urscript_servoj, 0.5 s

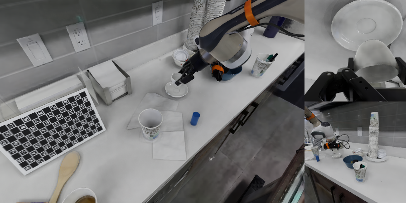R joints 2 19 9 -122 59 164 -83, 660 126 87, 44 37 -82, -63 77 1, 62. Camera 273 600 581, 52 -43 -74, -63 -78 1
servoj([0.0366, 0.3339, 0.1586, -2.1231, 1.0357, 2.8678, -1.4545])
rq_move(75)

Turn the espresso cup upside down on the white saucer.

servoj([0.1206, 0.3193, 0.0520, -2.1260, 0.7213, 2.7890, -1.1908])
rq_move(192)
